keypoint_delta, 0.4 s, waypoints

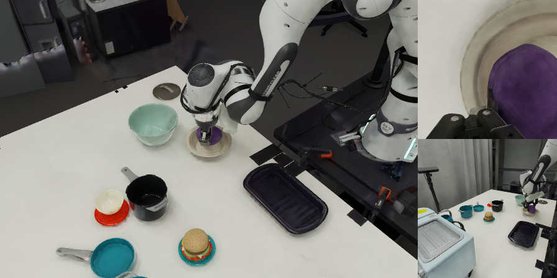R -5 862 889, 5 94 33, -17 34 -93, 58. Camera 910, 0 70 71, 100 0 0

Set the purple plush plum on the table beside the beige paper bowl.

R500431387499513463512486538
